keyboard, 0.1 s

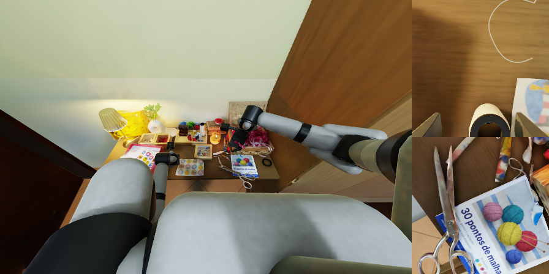R 170 500 413, -12 99 6, 48 0 88, 89. L -206 664 415, -4 85 52, 100 0 7, 44. Base. Camera 706, 1 73 69, 100 -1 0

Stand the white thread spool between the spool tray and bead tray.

L> x12
